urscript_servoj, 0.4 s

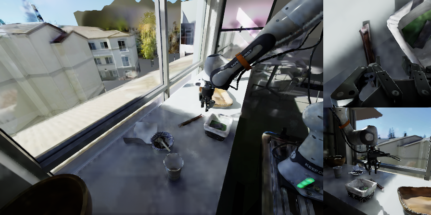R joints 118 -6 -134 -137 -9 143 -63, 485 -141 139, 1 -2 -100, -80 60 -2, 46. Camera 322 564 615, 50 -66 -56, -82 -57 -6
servoj([2.0526, -0.1007, -2.3355, -2.3878, -0.1647, 2.5001, -1.0959])
rq_move(121)

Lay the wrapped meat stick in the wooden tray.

servoj([2.5819, -0.2723, -2.8418, -2.1629, -0.1362, 2.4466, -1.2532])
